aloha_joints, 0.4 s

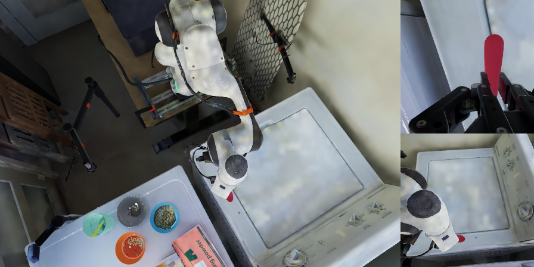R joints -9 9 -2 -118 -1 126 3, 558 -109 64, -3 -1 -100, 26 97 -1, 18. Camera 636 -267 1158, -26 14 -95, 48 88 0
[-0.157, 0.150, -0.034, -2.059, -0.011, 2.198, 0.060, 0.21]

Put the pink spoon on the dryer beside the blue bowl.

[-0.312, 0.154, -0.119, -2.057, 0.033, 2.223, -0.379, 0.00]
